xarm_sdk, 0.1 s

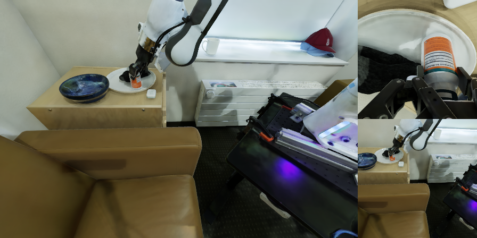R 702 314 43, 48 22 -85, -42 91 0, 49. Camera 157 572 353, 47 -50 -72, -69 -73 5
arm.set_servo_cartesian([702.1, 313.8, 42.6, 179.9, 31.9, -155.3])
arm.set_gripper_position(474)

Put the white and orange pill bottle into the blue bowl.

arm.set_servo_cartesian([700.3, 313.8, 50.3, 180.1, 31.6, -155.2])
arm.set_gripper_position(91)
